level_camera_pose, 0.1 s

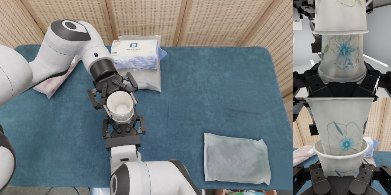R -73 626 199, -13 25 96, 99 2 13, 57. L -61 511 172, 47 -6 -88, 88 1 47, 70. Camera 862, 1 93 37, 100 -1 0
R482656300487525596599502513057 L485628293547494412588501547070

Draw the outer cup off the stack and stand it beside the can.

R482661300485524596599502515057 L485627293547494412588501547070
